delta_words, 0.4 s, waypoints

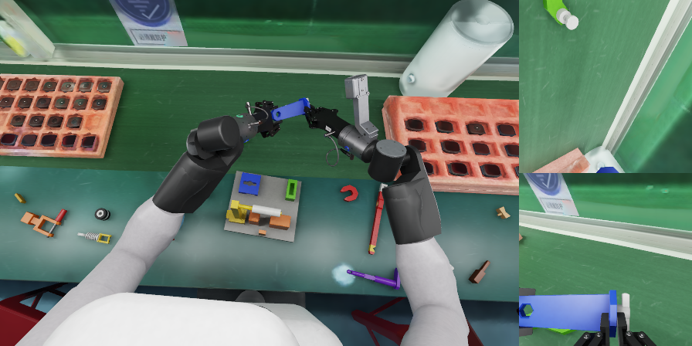R 135 644 408, -53 42 74, 85 27 45, 7. L 42 626 378, 50 63 59, -25 -55 80, 31. Camera 841, 0 94 33, 100 0 0

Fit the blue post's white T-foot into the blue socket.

R right 0 tipaway 0 open 23 L tipaway 0 close 16
